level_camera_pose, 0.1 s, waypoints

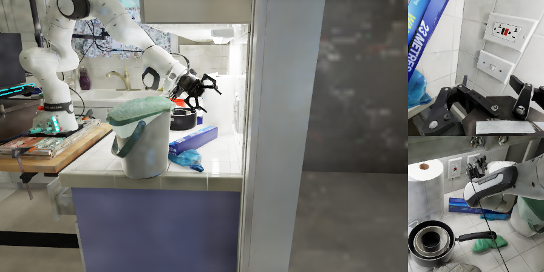R 43 200 1002, 78 59 -21, 63 -76 16, 84. Camera 396, 0 32 95, 100 0 0
R511550501578559479563424516084

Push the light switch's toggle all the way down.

R519552497578560480563424517033
